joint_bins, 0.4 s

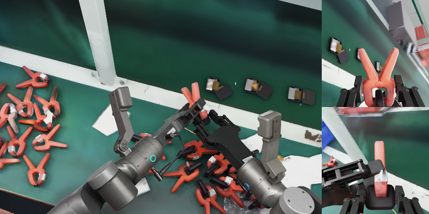R joints 47 52 -79 -109 82 -3 -5, 456 3 143, 61 76 -22, 66 -64 -40, 40. L joints -2 24 34 -119 -85 -3 36, 477 35 144, 88 -39 -28, 4 -51 86, 42. Camera 111 3 1049, 35 10 -93, 28 -96 0

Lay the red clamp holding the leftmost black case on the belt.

128 128 128 128 128 128 128 192 128 128 128 128 128 128 128 71
